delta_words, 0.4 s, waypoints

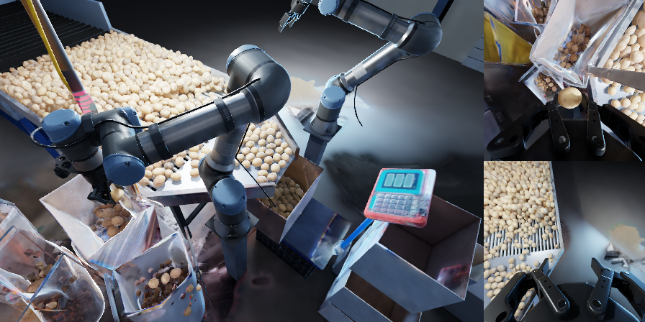R 215 472 1304, -38 87 32, 65 1 76, 87. L -416 644 404, -3 100 1, 12 0 99, 51. Camera 1110, -1 76 65, 100 1 0

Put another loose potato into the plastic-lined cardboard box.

R open 1 L left 90 down 132 near 19 cw 14 close 40
